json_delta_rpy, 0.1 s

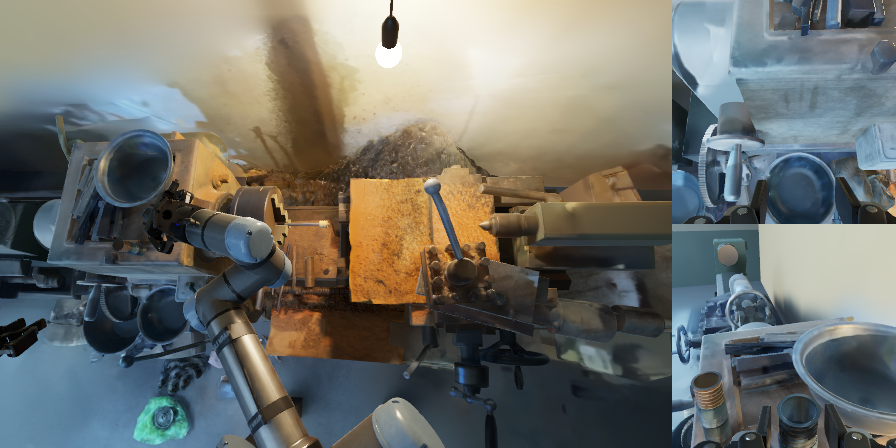R 702 326 389, 25 90 -36, 96 -27 0, 40. L 461 591 368, 48 0 -88, 0 -100 0, 50. Camera 521 -160 1051, 24 11 -97, 3 -99 -11

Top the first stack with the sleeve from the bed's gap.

{"right": {"position": {"x": -4.1, "y": -14.5, "z": 5.0}, "rotation": {"roll": -1.2, "pitch": -1.1, "yaw": 0.2}, "grip": 0.50}}
